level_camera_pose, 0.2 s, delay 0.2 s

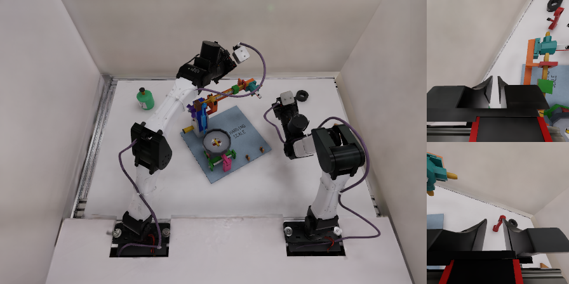R 278 810 671, -12 -9 99, 93 -37 8, 38. L 24 683 715, 46 49 74, 54 50 -67, 15. Camera 950, -1 87 50, 100 1 0
R569702418488491599593463508038 L506671429546549574554550433015

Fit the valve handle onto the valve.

R574717415511502599599493489037
